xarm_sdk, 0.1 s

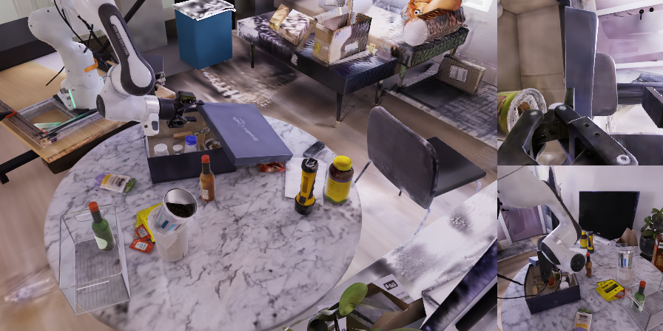R 504 140 198, 24 89 -38, 28 31 91, 70. Camera 1427 -648 972, -50 57 -65, 75 66 0
arm.set_servo_cartesian([504.0, 140.0, 197.8, 112.6, -10.4, 160.7])
arm.set_gripper_position(674)

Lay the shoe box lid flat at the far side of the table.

arm.set_servo_cartesian([511.8, 139.2, 181.0, 112.8, -10.5, 160.5])
arm.set_gripper_position(668)
